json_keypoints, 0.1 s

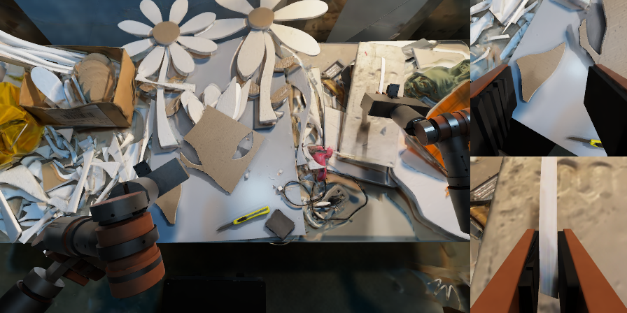R 916 -541 134, 73 -17 -66, -17 -98 7, 9. L 592 100 256, 26 18 -95, 58 -82 0, 42. Base. Camera 500 -73 783, 29 0 -96, 2 -100 1
{"right": {"points": [827.6, -520.3, 212.4, 918.1, -526.3, 132.5, 913.3, -555.0, 134.6]}, "left": {"points": [561.5, 79.3, 370.0, 610.2, 75.1, 256.1, 574.4, 125.8, 255.8]}, "base": [0.0, 0.0, 0.000]}

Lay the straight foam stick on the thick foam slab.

{"right": {"points": [828.8, -517.3, 205.5, 919.8, -524.0, 126.5, 915.9, -548.7, 128.2]}, "left": {"points": [561.5, 79.3, 370.0, 610.2, 75.0, 256.1, 574.3, 125.8, 255.8]}}
